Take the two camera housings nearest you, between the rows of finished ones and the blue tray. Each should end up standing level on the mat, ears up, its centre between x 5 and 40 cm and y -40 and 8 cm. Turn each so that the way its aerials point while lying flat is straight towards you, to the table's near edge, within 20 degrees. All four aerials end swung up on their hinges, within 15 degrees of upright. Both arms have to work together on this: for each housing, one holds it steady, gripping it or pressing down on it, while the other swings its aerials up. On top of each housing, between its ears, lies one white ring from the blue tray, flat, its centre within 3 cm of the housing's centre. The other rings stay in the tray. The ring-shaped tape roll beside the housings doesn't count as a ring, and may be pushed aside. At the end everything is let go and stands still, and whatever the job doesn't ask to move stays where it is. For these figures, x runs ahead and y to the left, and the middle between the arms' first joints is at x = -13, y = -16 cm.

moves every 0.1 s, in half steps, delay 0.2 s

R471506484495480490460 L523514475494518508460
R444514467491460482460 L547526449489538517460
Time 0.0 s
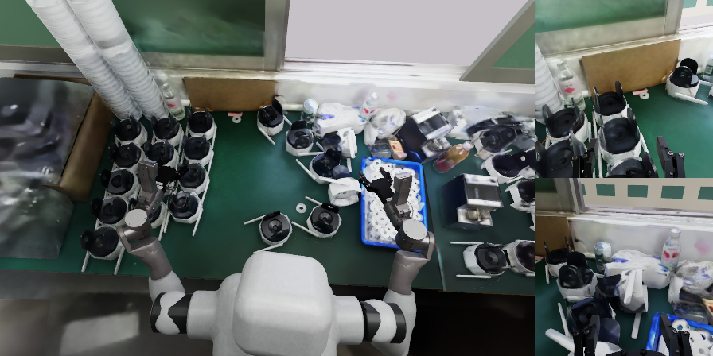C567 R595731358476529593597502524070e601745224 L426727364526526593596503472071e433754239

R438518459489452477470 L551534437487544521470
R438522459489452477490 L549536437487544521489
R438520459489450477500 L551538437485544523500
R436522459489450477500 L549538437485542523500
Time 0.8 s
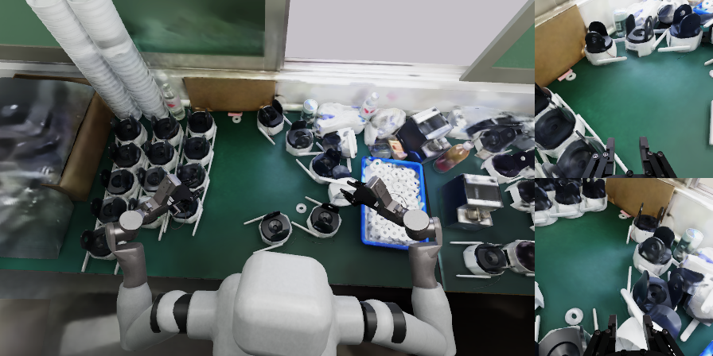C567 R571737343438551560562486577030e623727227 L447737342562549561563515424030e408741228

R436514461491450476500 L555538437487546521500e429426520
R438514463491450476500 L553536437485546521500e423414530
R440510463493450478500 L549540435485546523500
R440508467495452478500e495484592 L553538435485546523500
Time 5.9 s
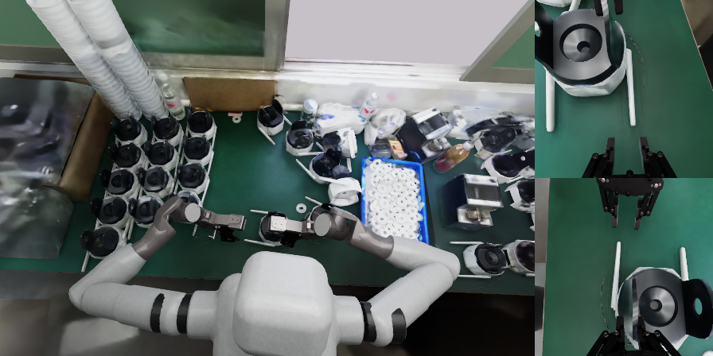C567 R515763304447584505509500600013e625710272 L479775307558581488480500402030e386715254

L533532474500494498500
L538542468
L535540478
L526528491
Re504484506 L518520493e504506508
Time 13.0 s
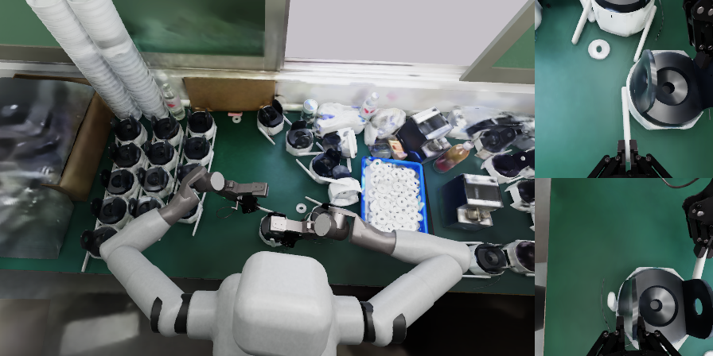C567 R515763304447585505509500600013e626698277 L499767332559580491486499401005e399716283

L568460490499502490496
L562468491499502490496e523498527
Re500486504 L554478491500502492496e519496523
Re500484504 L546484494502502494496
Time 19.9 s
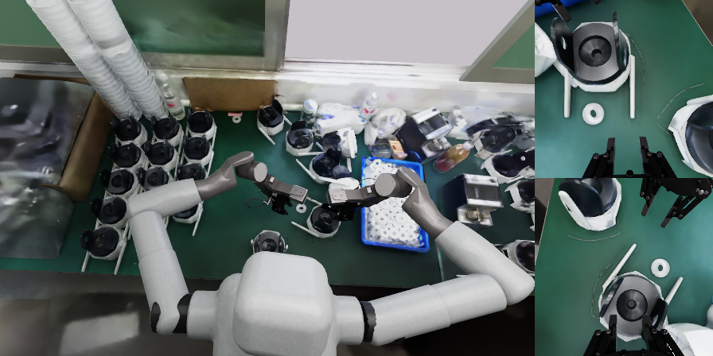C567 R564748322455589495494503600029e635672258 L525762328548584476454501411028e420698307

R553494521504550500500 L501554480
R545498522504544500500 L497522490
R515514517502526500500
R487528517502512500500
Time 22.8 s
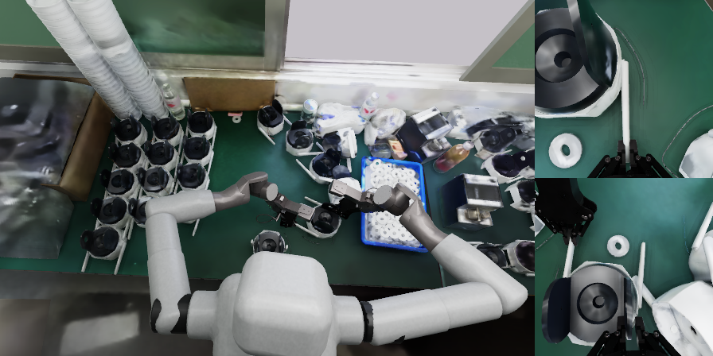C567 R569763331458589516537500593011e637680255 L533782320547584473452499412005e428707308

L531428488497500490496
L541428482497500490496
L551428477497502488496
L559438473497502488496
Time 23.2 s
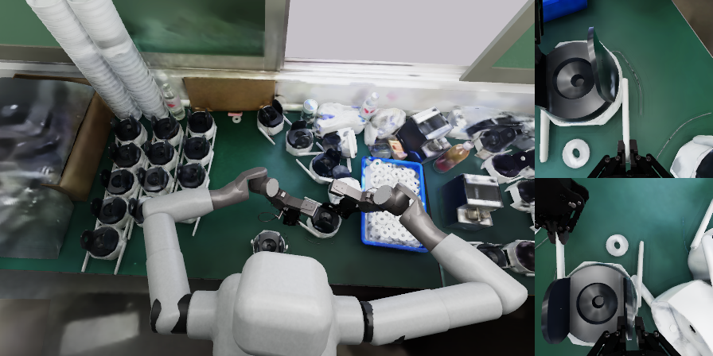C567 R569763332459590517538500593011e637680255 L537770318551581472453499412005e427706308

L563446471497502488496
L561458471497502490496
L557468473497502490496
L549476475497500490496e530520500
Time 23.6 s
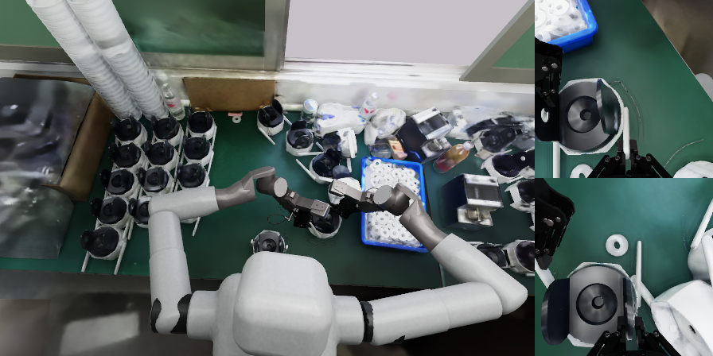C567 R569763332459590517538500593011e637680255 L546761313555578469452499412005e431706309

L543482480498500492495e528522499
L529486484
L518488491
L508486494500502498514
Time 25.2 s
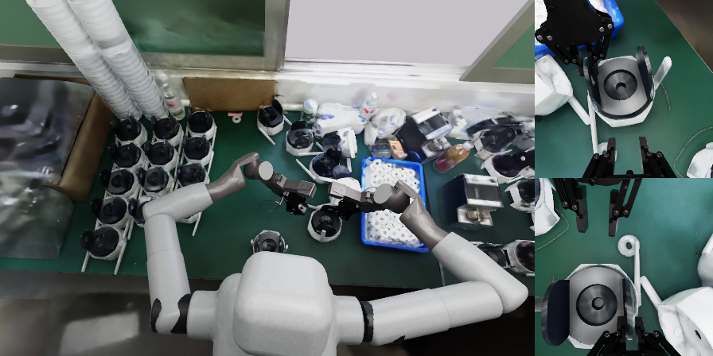C567 R568762329457590511528502596011e636679256 L540761329563572470457500410028e427708308

R501512510 L497554548505490512500
R503506510 L497554548505490512500
R505500510e502510498 L497556548505490512500
R506500508e502510496 L499532528502494506500
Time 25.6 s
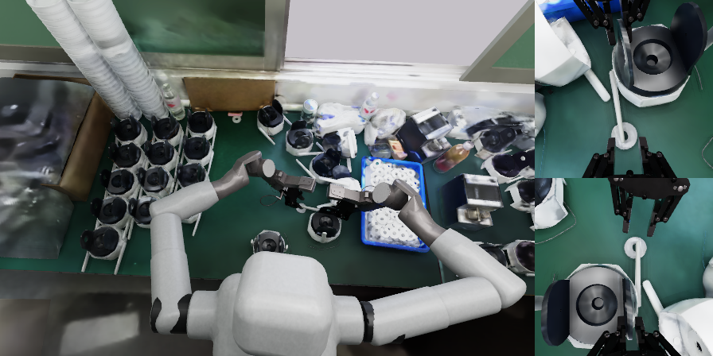C567 R567763329456590508520501598011e636678258 L539772340558578478464500407028e432709309

R506500508 L502510506
R506500508 L504498498
R506500508 L504498498
R508500508 L504498496
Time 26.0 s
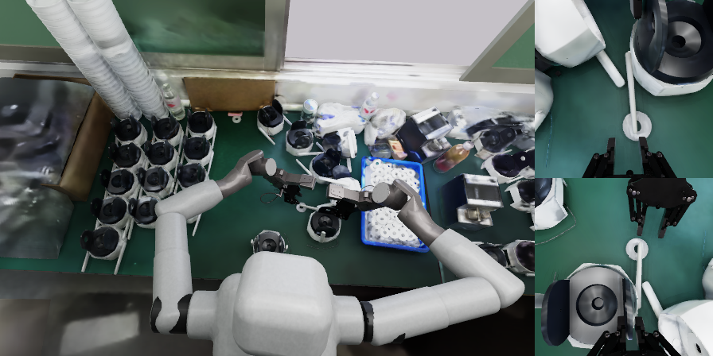C567 R566763329456589508520501598011e636679258 L538778345556581481468500405028e435709309

R508500508 L504498496
R506500508 L504498498
R506500508
R508500508
R508500508
R506500508
R506500508
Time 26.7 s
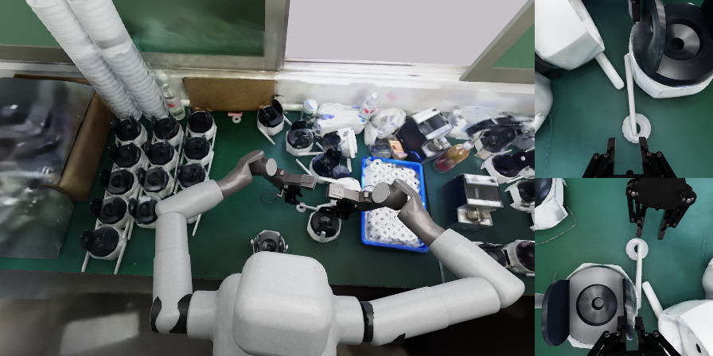C567 R566763329456589508520501598011e636679258 L538778344556581481468500405028e435710309

R508500508
R508500508 L509522483500492500500
R506500508 L516542467500484500500
R506500508 L518544465498490500500
R508500508 L517530481
R508500508 L510514495
R506500508 L502508498
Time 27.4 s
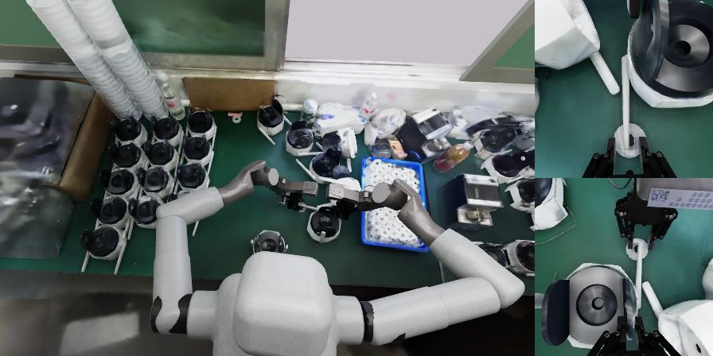C567 R566763329456589508520501598011e636679258 L541784340557580485474500403028e435714307

R506500508 L498504500500500502472
R508500508 L498502500500500502472
R508500508 L498502500500500500483
R506500508
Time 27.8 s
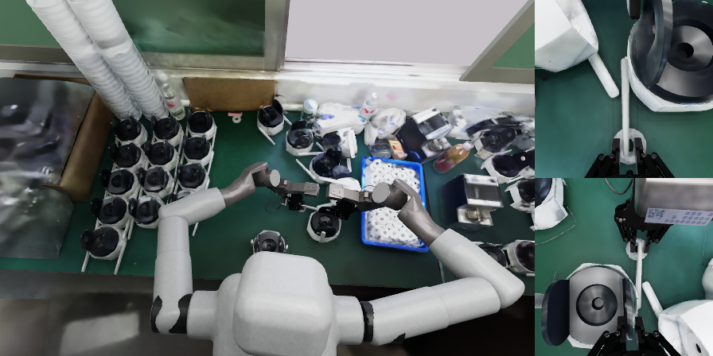C567 R566763329456589508520501598011e636679258 L542785340557581485475500403010e436715307

R506500508
R508500508
R508500508 L500482500498500494497
R506500508 L502464500497500486497
R506500508 L508446500495500474496
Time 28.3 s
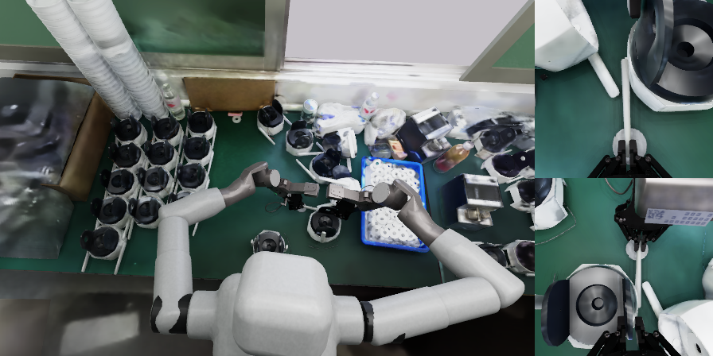C567 R566763329456589508520501598011e636679258 L542785340558580485474500403004e435715307

R508500508 L512438497492500468496
R508500508 L524432493490500464496
R508500508 L532428490490502464496
R508500508 L543430486492502466496
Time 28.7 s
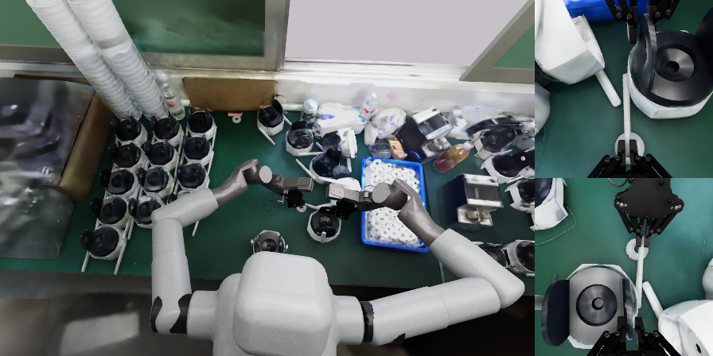C567 R566763329456589508520501598011e636679258 L543776340570569482475500403005e430716305

R508500508 L553432483492500468496e511532485
R508500508 L561440479493500472496e523534487
R508500508 L569444476495502472496
R508500508 L565460475495504478496
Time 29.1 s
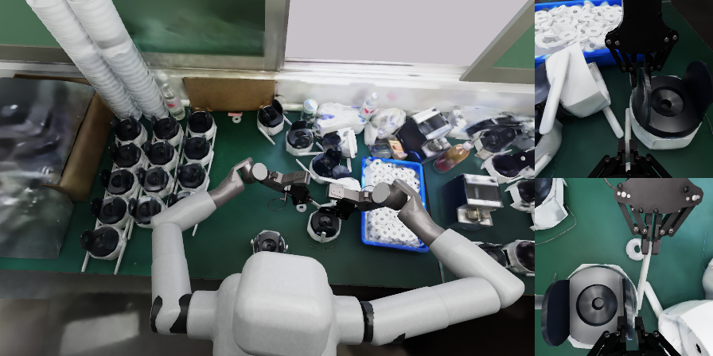C567 R566763329456589508520501598011e636679258 L550764339583552479476500403005e430720302

R508500508 L559472477495502482496
R508500508 L551480479495502486496
R508500508 L545486480495502488496
R508500508 L529490484498502492496
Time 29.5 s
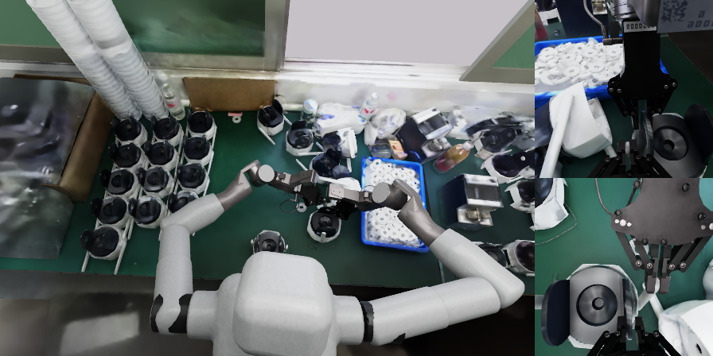C567 R566763329456589508519501598011e636679258 L561757336589540478475501403005e436724301

R508500508 L513494487
R509500510 L506492492498502498514
R509500510 L506488494498502498507
R509500510 L494466498500502498523
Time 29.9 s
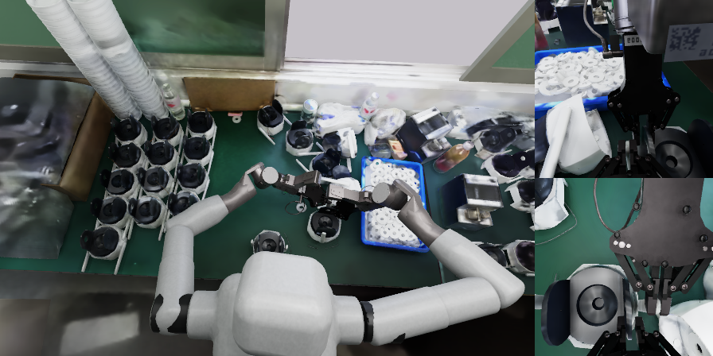C567 R566763329456589508519501598011e636679258 L565756335590536477475501403005e438726301

R509500510 L478450507500500500517
R509500510 L437448521502500500512
R509500510 L405458529
R506484504 L382470538502496506500e423488480
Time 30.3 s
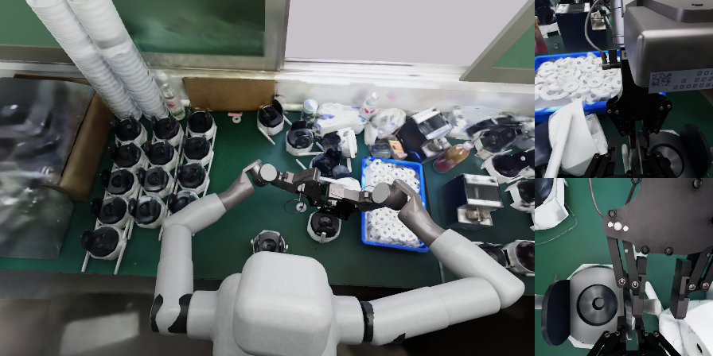C567 R566763329456589508519501598011e636679258 L562750334590536476474500403027e435724301

R504470500 L380474532503494510500e423486474
R494470502502488500490 L375480527503492514500
R488476509504476502490 L371486523503492518500
R487486513504466500490 L371486525505492518500
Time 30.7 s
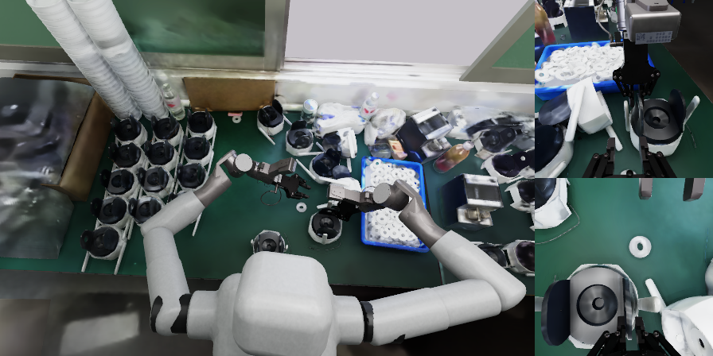C567 R567762327457590506519502598011e636679258 L539744340589541478476499403028e420720298

R485490513504462500490 L371486525505490518500
R480492509504454500490 L371488523505490520500
R478494507502450500490 L371486523505492520500
R476494505502448500490 L369486525505492520500
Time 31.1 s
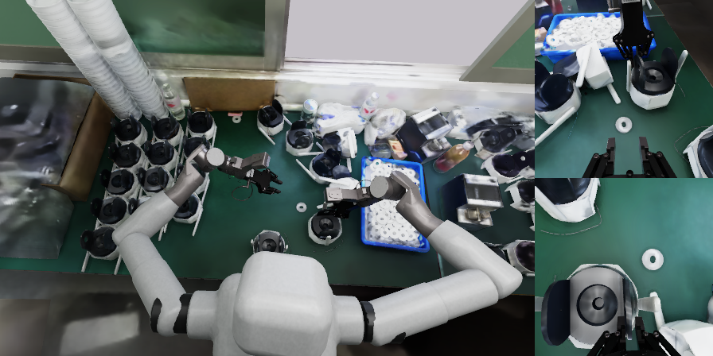C567 R563760327456589496493501600011e634677265 L513743344584552483481498402028e405712292

R474494505504448500490 L369486527505490520500
R474494501504448500490 L369486525505490520500
R474492499502448500490 L369486527505490520500
R472492497502446500490 L369486527505490520500
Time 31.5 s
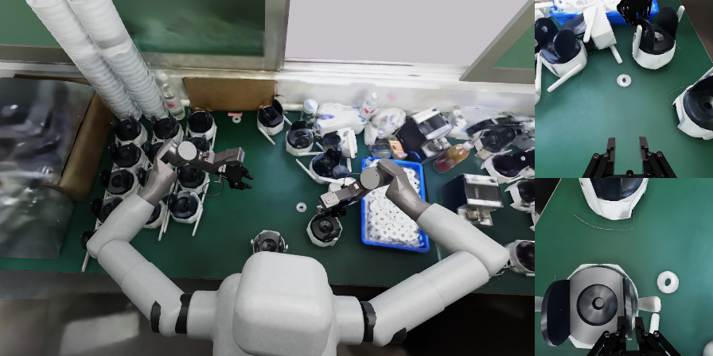C567 R558760326460589479456501590011e628674276 L487741347576564488486498401028e395704285

R472494495504446502490 L369486527505490518500e466420470
R472494492504446502490 L419490518503494512500
R473494489502448500490e450474547 L467496512502496506500
R473494489502448500490e446468545
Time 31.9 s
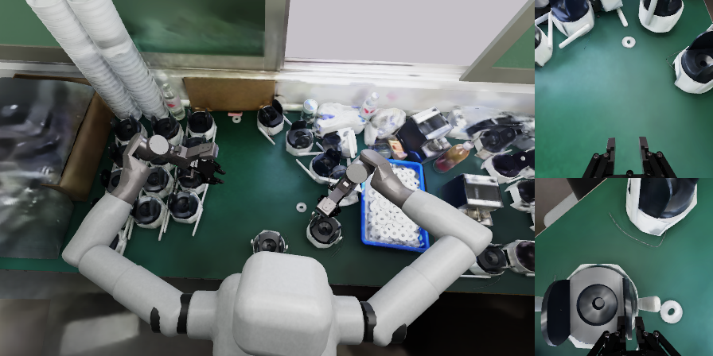C567 R554760323471589466425501566011e620673286 L463739352568573494492499400028e388694279

R477492489504446500490
R479492487504450500490 Le498482500
R477494485502452502490 Le498478500
R479494485502458502490e453470525
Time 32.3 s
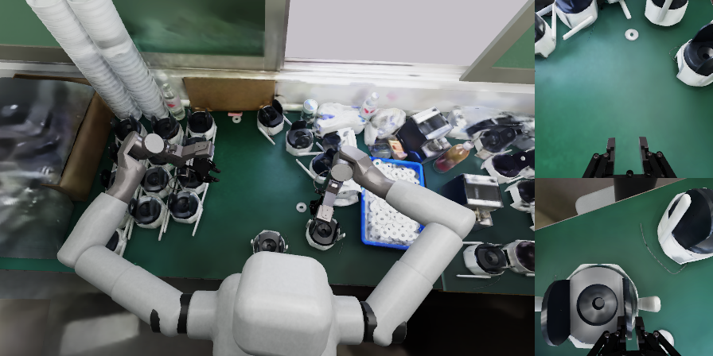C567 R549760318486589457406501534011e611669294 L461739352567574495492500400028e387691279

R483496489502464502490e453464521
R492500496504476500490
R494506500504486500490
R494512502502494500490e478484507 Le498478500
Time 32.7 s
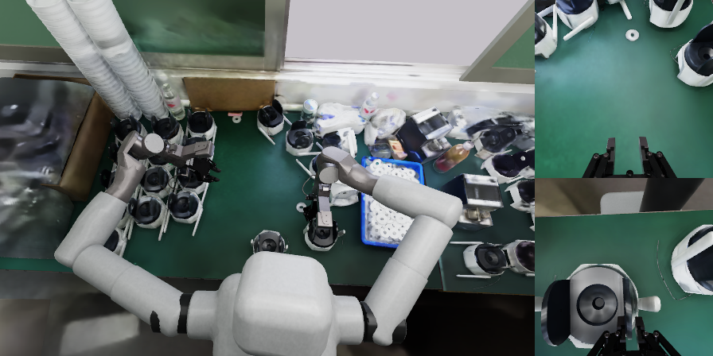C567 R546760314497589455400500507011e603665299 L461739352567574495492500400028e387689279

R494516504e476484509 Le498478500
R501506510
R499498510
R498496508
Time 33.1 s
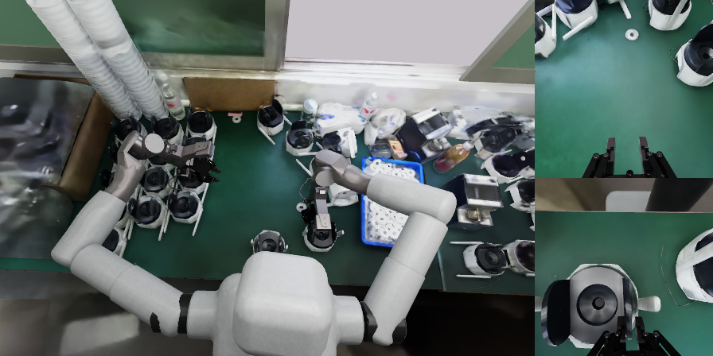C567 R546763313500589455400501502011e599664300 L461739352567574495492500400028e387687279

R498496508
R498496508
R498496508
R498498506
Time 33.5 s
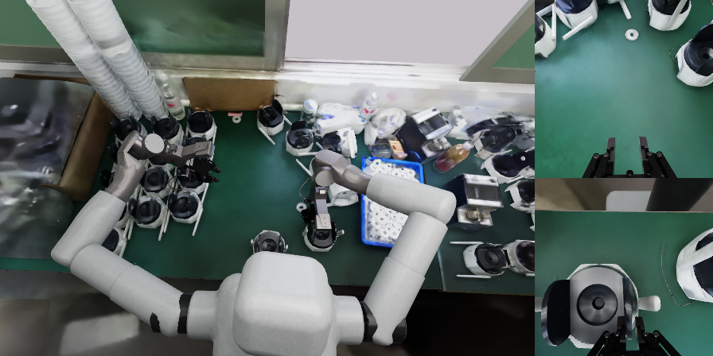C567 R546763314500589455400501502011e599663301 L461739352567574495492500400028e387686279

R496498504
R496498504
R498498502
hold
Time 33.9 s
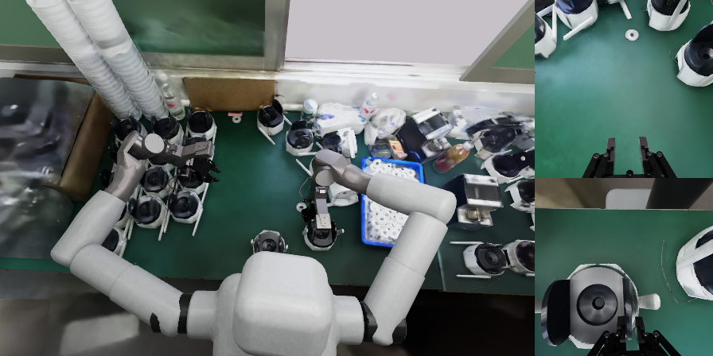C567 R546763314500590456400501502011e599663301 L461739352567574495492500400028e387686279

hold
hold
R500498500500500502514
R500498500500500502509
R501478510500500500507
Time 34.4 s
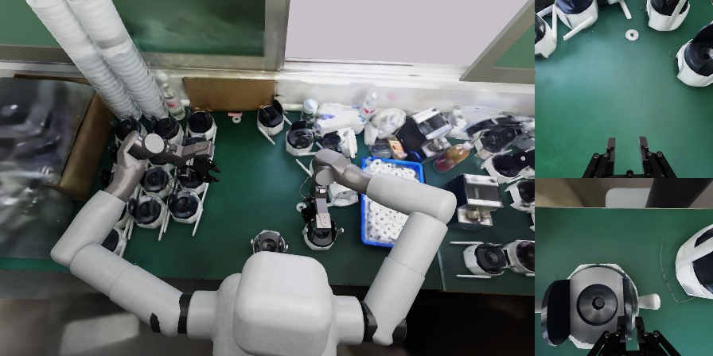C567 R546763315499590456400501502011e599663300 L461739352567574495492500400028e387686279

R501458520e482466497
R508444534502510498536e485454489
R516442537504520496536
R530460528510544491526
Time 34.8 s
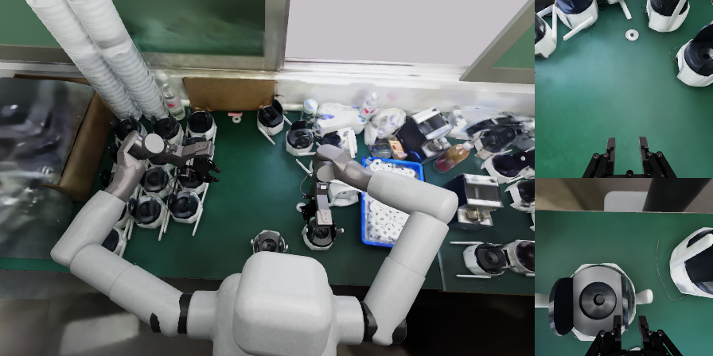C567 R545758317498589455400500503025e598660299 L461739352567574495492500400028e387686279

R541478520511566489507
R549488509512574491500
R549488509512574491500e586504431
R547486510512574491500e588520429
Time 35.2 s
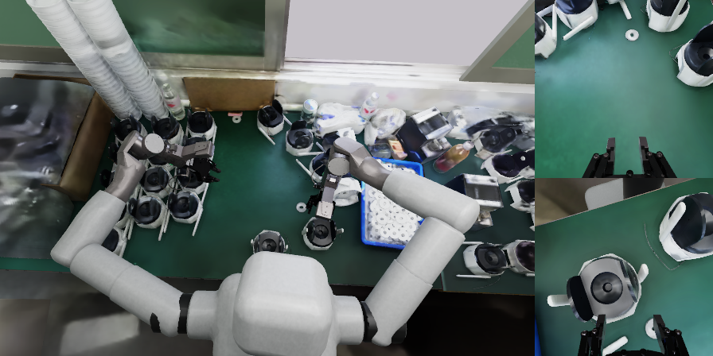C567 R551751322489592463408505538056e604653292 L461739352567574495492500400028e387686279

R542486508512574493500
R542486508512574491500
R546488508512574491500e566538426
R553488509510574495500e572562420
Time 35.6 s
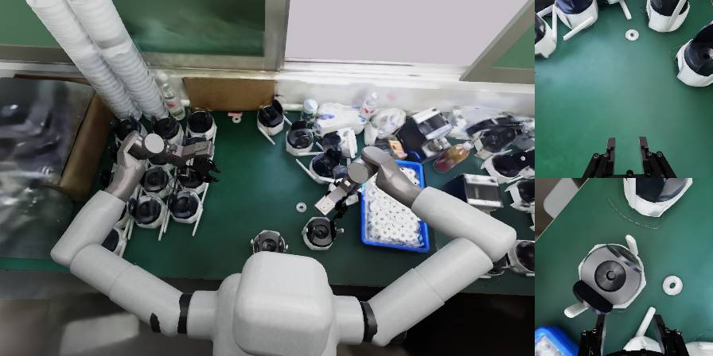C567 R560749324480596480441505581056e620655279 L461739352567574495492500400028e387686279

R556490507508574502500
R572494506506574506500
R585494510507574510500e549584401
R595494511507576514500e541602396
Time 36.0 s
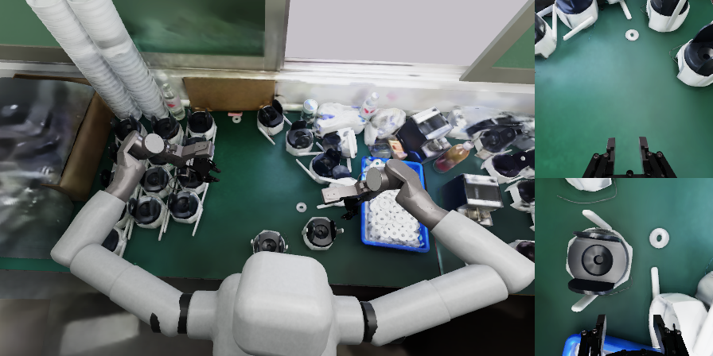C567 R572747326478597497492501600056e631664263 L461739352567574495492500400028e387686279

R597496507505576518500
R600506503503566514500
R604510504503558510500
R604520496498542502500
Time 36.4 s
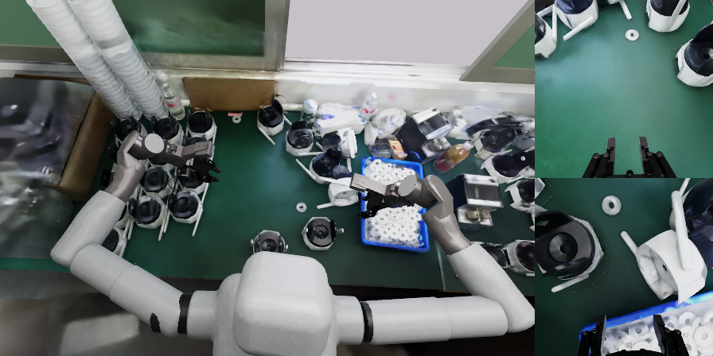C567 R591746328473595514543499590056e638680245 L461739352567574495492500400028e387686279

R602530489494528494500
R599540483489516489500
R601548479485510487500
R561532485490504493500
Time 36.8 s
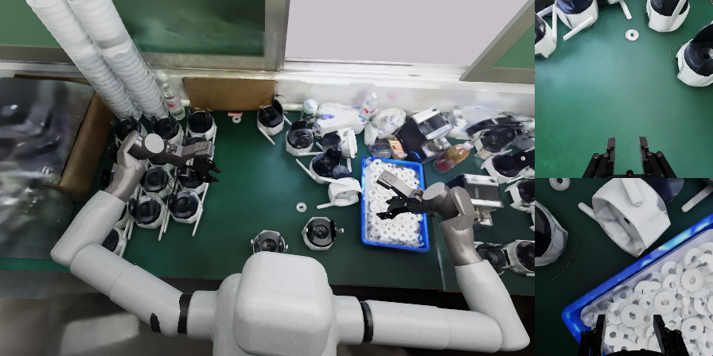C567 R612750327479596519565499576056e638688236 L461739352567574495492500400028e387686279

R522514493
R502502498
hold
R502502498
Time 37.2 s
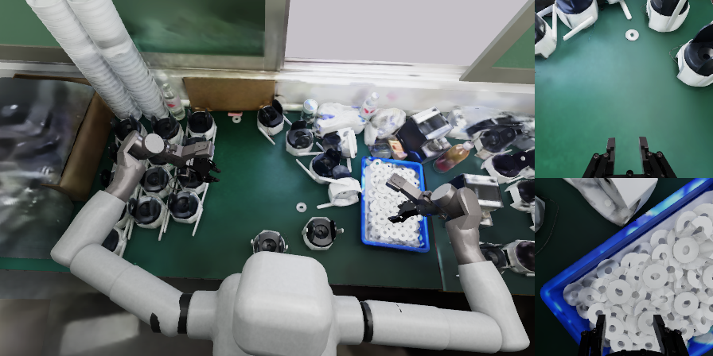C567 R622755325483598514567500575056e638689236 L461739352567574495492500400028e387686279

R502504498
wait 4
R490530501491500490500
R480562501483500481500
R472574495479498477500
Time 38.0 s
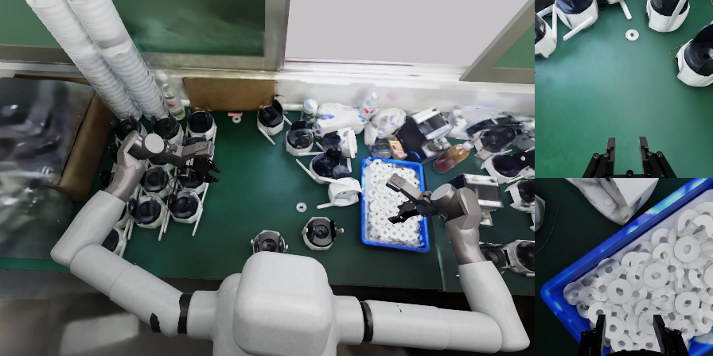C567 R622756325485598514567500574056e638687237 L461739352567574495492500400028e387686279

R476572493479498479500
R484558495487498489500
R494546494494498494500e497512526
R498528494e500520506
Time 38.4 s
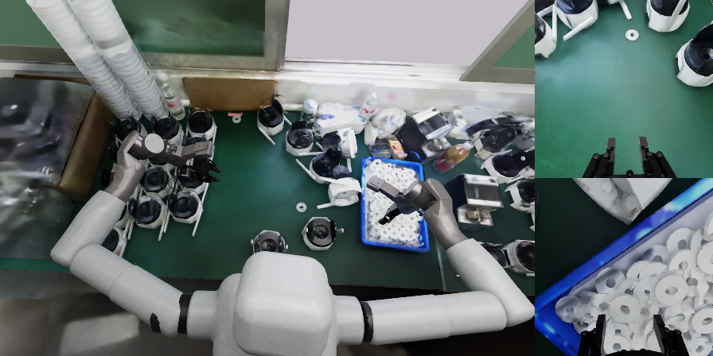C567 R618769326498600502567500574056e638680249 L461739352567574495492500400028e387686279

R498518492
R500512496
R500508500
R500508498498500500476
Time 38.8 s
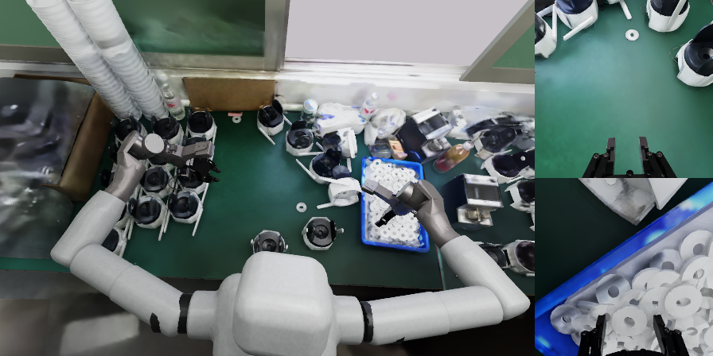C567 R617774325500600501567500574056e637681252 L461739352567574495492500400028e387686279

R500508496498500500476
R502504494498500500484
R500502494498500500492
R500502494498500500492
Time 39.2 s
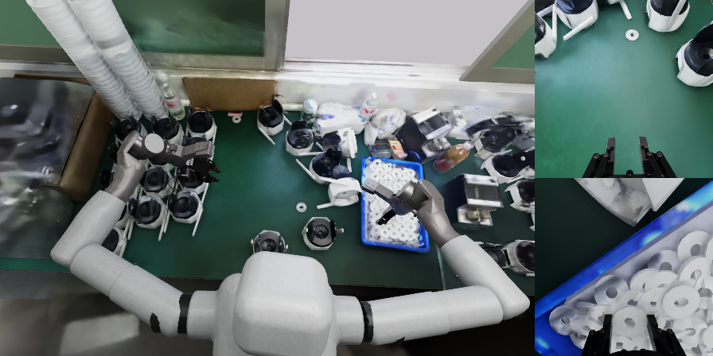C567 R617774326499600501567500574040e637681252 L461739352567574495492500400028e387686279

R500502494500500500492
R498472494502500502490
R498442494502500506490
R492402504513498515490
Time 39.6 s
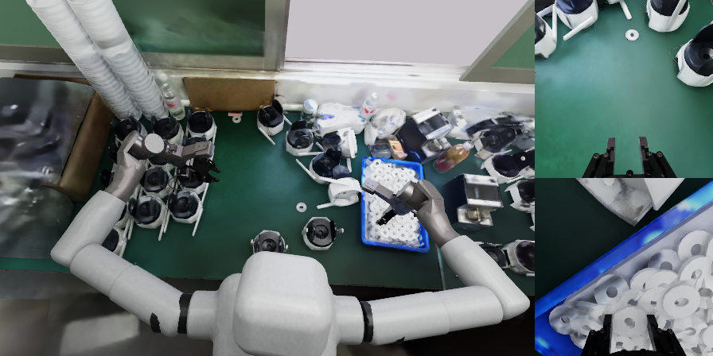C567 R617773325500600500567500574040e638681251 L461739352567574495492500400028e387686279

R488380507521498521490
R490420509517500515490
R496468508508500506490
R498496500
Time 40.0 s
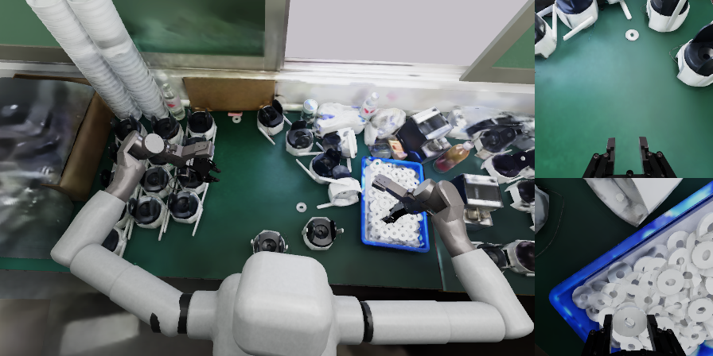C567 R616756324490599507566501575036e639684242 L461739352567574495492500400028e387686279

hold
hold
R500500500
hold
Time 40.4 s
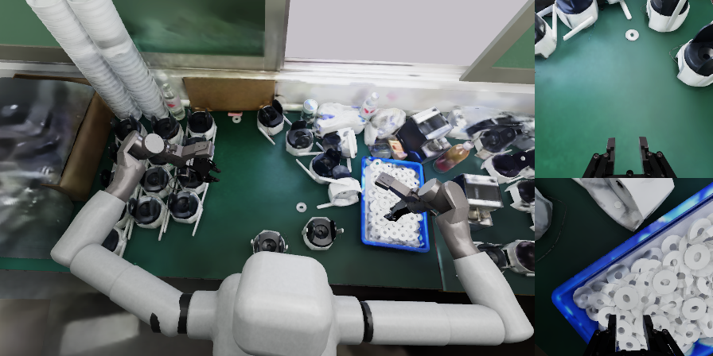C567 R616754325489599509566500575030e639685240 L461739352567574495492500400028e387686279

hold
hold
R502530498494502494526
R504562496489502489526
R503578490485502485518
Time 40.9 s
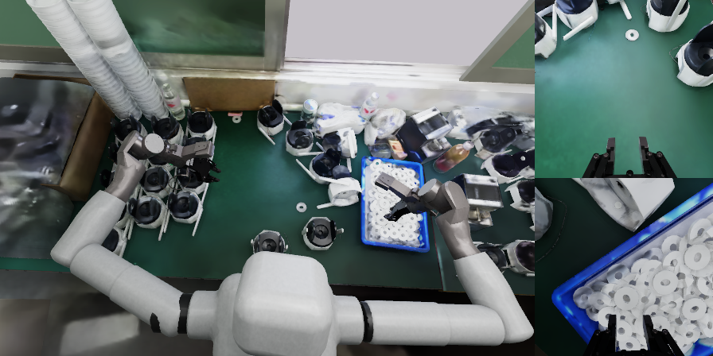C567 R616755325489599509566500575034e639684241 L461739352567574495492500400028e387686279

R503578490485502485500
R502564492489500491500
R502554492494500496500
R502534496
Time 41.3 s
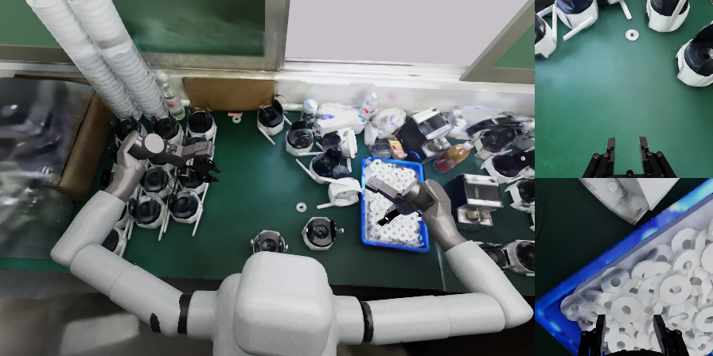C567 R617768325498600502567499574056e638681248 L461739352567574495492500400028e387686279

R500520496
R500512498
R500512498
R502512496
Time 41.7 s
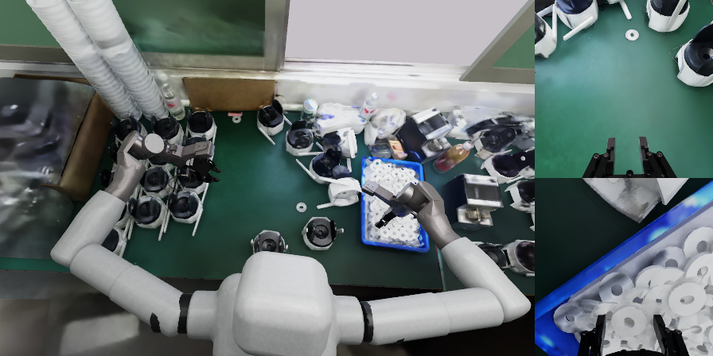C567 R617774324499600501567500574056e638681251 L461739352567574495492500400028e387686279

R500500500
R500500500500500500500
R500490500
R502492500
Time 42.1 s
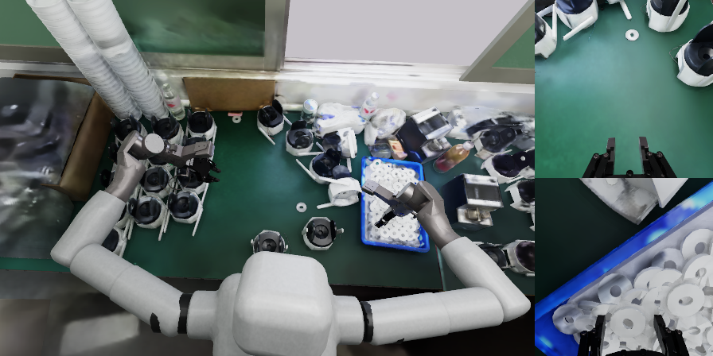C567 R617774324499600501567500574057e638681251 L461739352567574495492500400028e387686279

R500496500
hold
hold
hold
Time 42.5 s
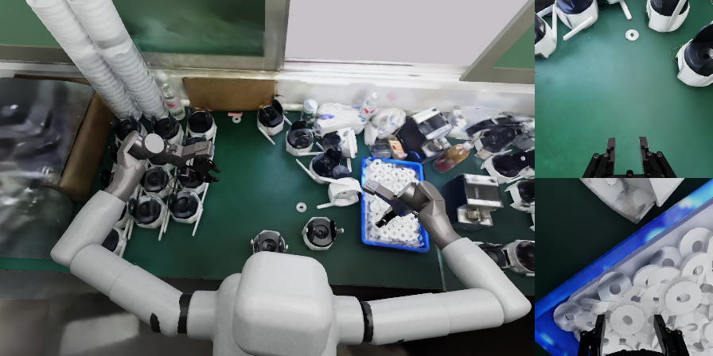C567 R617773324499600501567500574057e638681251 L461739352567574495492500400028e387686279

R500502500
R500504498
R500506498
R498508496498498500500
R498506496498498500475
R500504498498500500475
R500502498500500500484
